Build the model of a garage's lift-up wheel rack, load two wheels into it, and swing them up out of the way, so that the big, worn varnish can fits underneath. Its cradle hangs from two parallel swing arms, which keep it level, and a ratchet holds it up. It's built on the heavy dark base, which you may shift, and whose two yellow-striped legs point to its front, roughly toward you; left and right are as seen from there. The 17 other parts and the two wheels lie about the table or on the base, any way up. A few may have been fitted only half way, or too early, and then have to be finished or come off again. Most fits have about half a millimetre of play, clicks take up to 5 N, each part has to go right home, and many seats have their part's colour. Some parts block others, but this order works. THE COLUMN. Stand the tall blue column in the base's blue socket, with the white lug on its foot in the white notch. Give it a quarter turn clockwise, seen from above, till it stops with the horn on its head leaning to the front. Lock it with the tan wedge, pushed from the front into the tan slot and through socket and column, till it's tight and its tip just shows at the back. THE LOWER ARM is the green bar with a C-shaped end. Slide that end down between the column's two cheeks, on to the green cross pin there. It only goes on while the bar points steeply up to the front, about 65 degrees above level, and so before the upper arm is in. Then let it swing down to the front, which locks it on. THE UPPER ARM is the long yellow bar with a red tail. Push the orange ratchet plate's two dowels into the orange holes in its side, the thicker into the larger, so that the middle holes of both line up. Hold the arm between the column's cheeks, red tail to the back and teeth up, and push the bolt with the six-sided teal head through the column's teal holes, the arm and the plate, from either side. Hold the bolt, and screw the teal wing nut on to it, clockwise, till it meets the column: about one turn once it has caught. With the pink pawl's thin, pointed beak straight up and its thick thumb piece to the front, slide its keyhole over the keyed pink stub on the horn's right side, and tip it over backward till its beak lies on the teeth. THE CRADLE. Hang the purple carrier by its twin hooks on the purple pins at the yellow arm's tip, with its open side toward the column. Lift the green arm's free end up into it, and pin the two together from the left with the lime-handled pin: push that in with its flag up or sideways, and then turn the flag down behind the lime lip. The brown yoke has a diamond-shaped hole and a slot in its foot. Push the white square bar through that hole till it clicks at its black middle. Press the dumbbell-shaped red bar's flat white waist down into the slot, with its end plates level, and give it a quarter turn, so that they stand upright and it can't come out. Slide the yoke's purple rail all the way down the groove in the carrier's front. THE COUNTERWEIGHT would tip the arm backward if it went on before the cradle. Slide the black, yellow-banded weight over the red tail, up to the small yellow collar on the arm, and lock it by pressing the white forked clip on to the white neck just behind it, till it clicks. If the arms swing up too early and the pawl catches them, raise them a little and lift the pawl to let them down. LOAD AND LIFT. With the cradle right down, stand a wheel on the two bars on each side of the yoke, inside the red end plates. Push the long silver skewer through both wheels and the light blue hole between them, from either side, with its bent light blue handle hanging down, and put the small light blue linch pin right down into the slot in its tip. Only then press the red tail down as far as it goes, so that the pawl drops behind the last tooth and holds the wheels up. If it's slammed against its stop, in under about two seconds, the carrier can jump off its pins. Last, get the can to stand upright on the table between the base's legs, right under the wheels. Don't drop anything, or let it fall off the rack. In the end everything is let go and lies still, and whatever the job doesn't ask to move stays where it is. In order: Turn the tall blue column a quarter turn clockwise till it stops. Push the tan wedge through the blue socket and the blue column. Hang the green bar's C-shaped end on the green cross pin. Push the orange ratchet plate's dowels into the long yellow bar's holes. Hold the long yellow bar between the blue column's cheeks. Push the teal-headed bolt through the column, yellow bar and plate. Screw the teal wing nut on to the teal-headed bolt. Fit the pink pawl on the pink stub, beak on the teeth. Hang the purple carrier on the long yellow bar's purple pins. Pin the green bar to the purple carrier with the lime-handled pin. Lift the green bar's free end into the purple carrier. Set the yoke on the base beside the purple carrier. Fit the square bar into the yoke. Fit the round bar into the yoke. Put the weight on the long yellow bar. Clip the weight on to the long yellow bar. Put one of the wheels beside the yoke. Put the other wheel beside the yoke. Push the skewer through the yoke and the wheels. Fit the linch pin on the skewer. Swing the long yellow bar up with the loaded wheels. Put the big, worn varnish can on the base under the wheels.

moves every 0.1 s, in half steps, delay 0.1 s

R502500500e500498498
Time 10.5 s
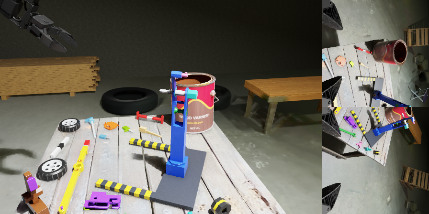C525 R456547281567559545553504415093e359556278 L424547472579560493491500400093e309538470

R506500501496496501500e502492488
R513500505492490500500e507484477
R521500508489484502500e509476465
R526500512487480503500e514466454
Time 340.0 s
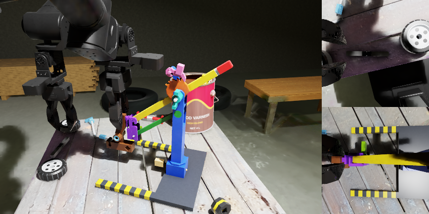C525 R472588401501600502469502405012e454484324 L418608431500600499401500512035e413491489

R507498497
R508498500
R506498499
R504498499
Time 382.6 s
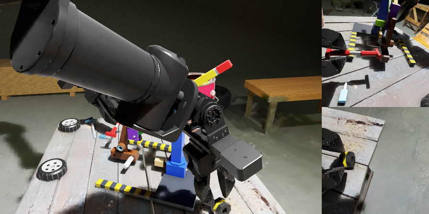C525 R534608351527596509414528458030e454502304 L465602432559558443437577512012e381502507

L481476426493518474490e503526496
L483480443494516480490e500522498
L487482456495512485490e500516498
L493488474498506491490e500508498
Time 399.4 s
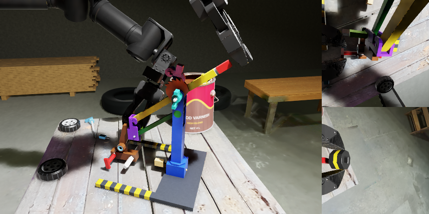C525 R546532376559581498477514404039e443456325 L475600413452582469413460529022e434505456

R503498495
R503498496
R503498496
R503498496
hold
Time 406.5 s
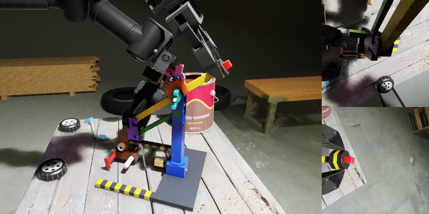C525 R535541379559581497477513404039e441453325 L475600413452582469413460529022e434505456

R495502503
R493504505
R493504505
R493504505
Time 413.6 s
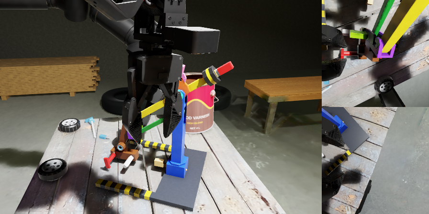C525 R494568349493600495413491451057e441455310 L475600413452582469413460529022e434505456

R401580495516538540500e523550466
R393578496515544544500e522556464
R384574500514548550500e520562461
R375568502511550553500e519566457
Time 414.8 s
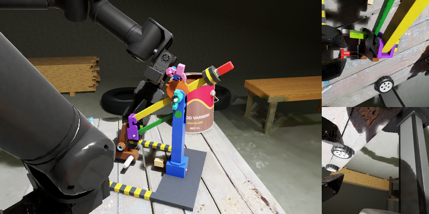C525 R426594357438539568472408526057e445493284 L475600413452582469413460529022e434505456

R436484523501562574500e464568447
R453484519499562571500e458562448
R469488512499562571500e453556449
R483492503497562571500e449550452
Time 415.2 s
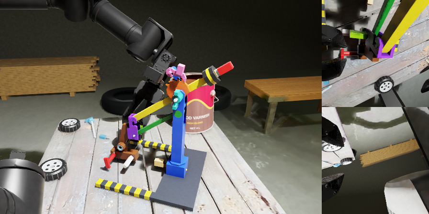C525 R416590362462511592533409525057e438505273 L475600413452582469413460529022e434505456

R495500493497562571500e446544454
R506508483496560567500e444538457
R511518470495560564500e441532459
R515526458495558560500e441524461
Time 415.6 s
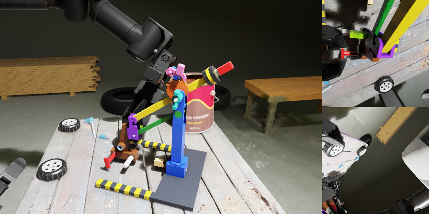C525 R417590361503504600578437501057e428514265 L475600413452582469413460529022e434505456

R513534450494556556500e442520465
R515540440493556552500e443514468
R508542432494552550500e447508470
R505546427492550545500e450504475
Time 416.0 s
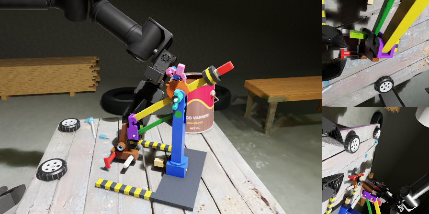C525 R421596352535514593590466472057e418517258 L475600413452582469413460529022e434505456

R500546424492546539500e454500478
R493542425493542535500e457498481
R491540427492538529500e463496484
R487534434493532525500e468494485
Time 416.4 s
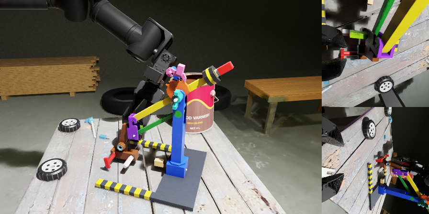C525 R423606335559534574580490441057e408517253 L475600413452582469413460529022e434505456

R488528442494528521500e472494488
R488522452494522517500e479494492
R489516465496516511500e485496493
R494508478499508506500e491498496
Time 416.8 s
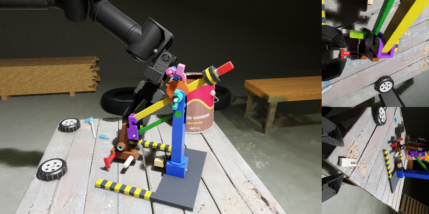C525 R421612324565546560569497428057e403516251 L475600413452582469413460529022e434505456

R498502491e495498497
hold
hold
hold
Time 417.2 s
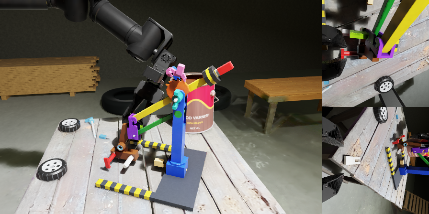C525 R420612322566547559567498426057e402516251 L475600413452582469413460529022e434505456

hold
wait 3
R505504505499500504483
R508508510497502505483
R514504513499502504486
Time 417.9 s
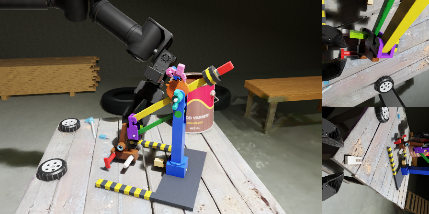C525 R420613322565548559567499426054e402516251 L475600413452582469413460529022e434505456

R510500510502500502494
R509502508
R508502510500500502500
R510504510
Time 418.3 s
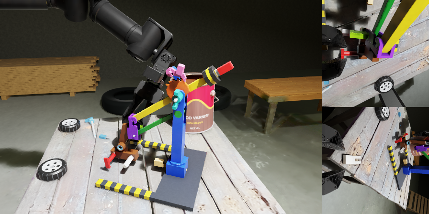C525 R422614324564550558567500426040e402515251 L475600413452582469413460529022e434505456

R510502510500500502500
R506502509
R508500510
R507502508
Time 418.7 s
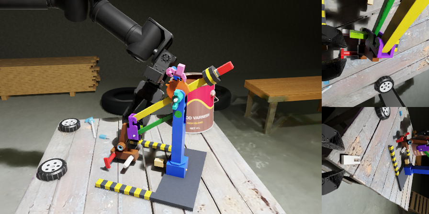C525 R424615325564551557567500426040e403515251 L475600413452582469413460529022e434505456

R506502509
R507502508
R505504505
R503504505
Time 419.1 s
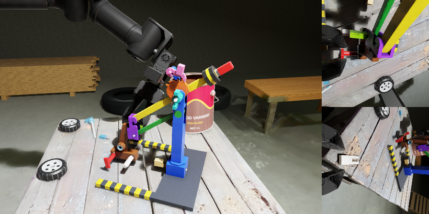C525 R425616326564551557567500426040e404516252 L475600413452582469413460529022e434505456

R503502505
R503502505
R503502505
R503502505
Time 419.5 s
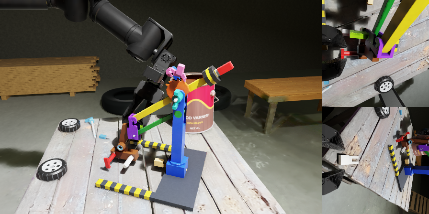C525 R425616326564551557567500426040e405516252 L475600413452582469413460529022e434505456

R504504503
R504504503
R503502505
R503502505
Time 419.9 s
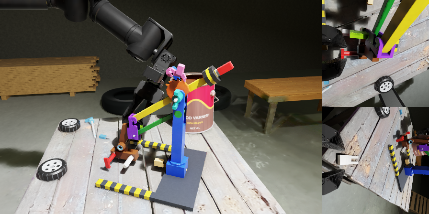C525 R426617327564551557567500426040e406517253 L475600413452582469413460529022e434505456

R503502505
R503502505
hold
hold
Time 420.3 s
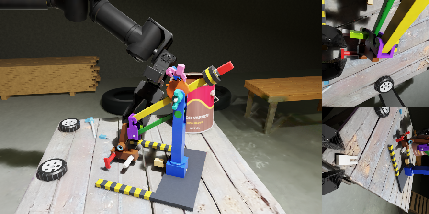C525 R427617328564551557567500426040e406518253 L475600413452582469413460529022e434505456

hold
hold
R500502500500500502460
R500500500500500502460
R502498502500500500469
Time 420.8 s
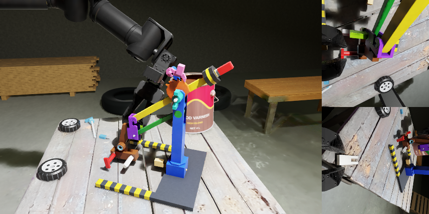C525 R427618328563552557567500426031e406518253 L475600413452582469413460529022e434505456

R502498500500500500479
R500500502500500500479
R500500502500500500479
R498486502
R498474500
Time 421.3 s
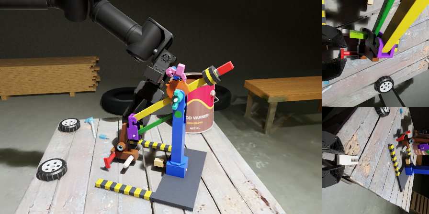C525 R427617328564552557567500425022e406517253 L475600413452582469413460529022e434505456

R503442496
R507426497
R515436499503508495490e337442478
R526462495504508493490e447482499
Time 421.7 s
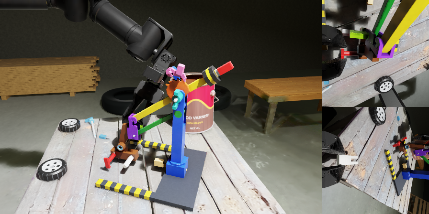C525 R423610328560554559569502428022e383505246 L475600413452582469413460529022e434505456

R510490502
hold
hold
hold
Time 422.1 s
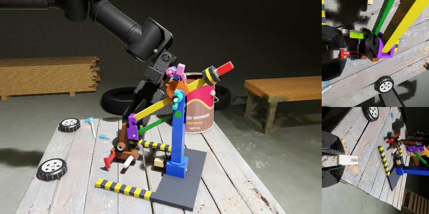C525 R427605328564551558567500426022e377503246 L475600413452582469413460529022e433506456

L494500499497496504500e497504505
L478498497488488510500e490514527
L458494497475478519500e476528554
L442486502463468529500e461540578
L441470508457460532500e446546593
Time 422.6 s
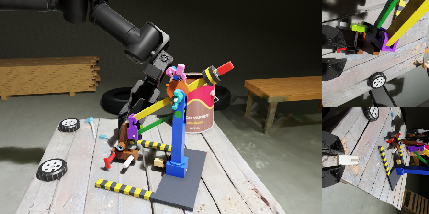C525 R427605328564551558567500426022e377503246 L470598413449573455414455525022e430508464

L448454526457458532500e430544602
L455436540455458529500e417538601
L465428552456458523500e408530595
L472428564463462519500e407520585
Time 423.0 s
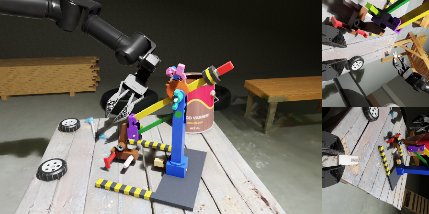C525 R427605328564551558567500426022e377503246 L460588419454543422419443516022e417516482

L476432566470468514500e414512568
L482444556478476508500e430504551
L486466536487486503500e457500530
L493486513496494501500e483500511
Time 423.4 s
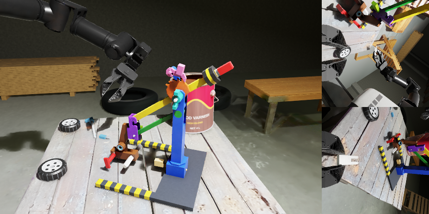C525 R427605328564551558567500426022e377503246 L456576430468525409422439511022e402518495

L498496500
hold
hold
hold
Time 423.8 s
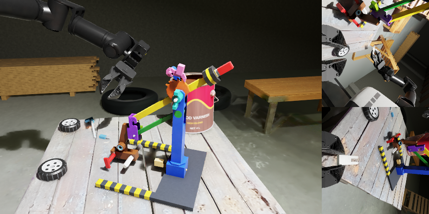C525 R427605328564551558567500426022e377503246 L455574431470523407422439510022e400518496

L501500494498500502500e505504497
L508496481491496504500e510508492
L520492461484492507500e515514485
L530492447478488510500e521522478
L538488436472484515500e524526472
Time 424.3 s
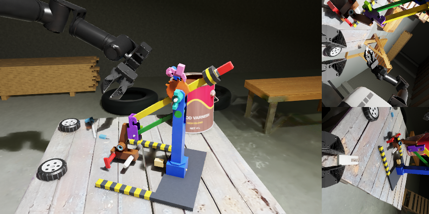C525 R427605328564551558567500426022e377503246 L459572426474514404423437512022e402520494

L549488433470478518500e527530469
L557488432468476518500e528532463
L563492436467474520500e527536459
L568498439469472522500e526538456
